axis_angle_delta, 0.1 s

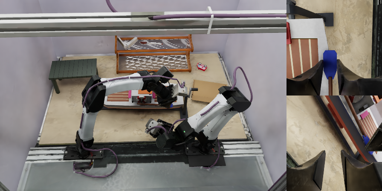R 82 -72 127, 82 50 -26, 53 -54 66, 32. L 189 -132 154, 6 -61 -79, -99 6 -12, 25. Camera -638 29 1172, 66 -2 -75, -4 -100 0

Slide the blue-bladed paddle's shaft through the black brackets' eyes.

right position: 0.0 0.0 0.0; rotation: 0.06 1.00 0.00 0.1; gripper: 3.2
left position: -0.2 0.8 2.5; rotation: -0.90 -0.23 -0.37 3.9; gripper: 0.0
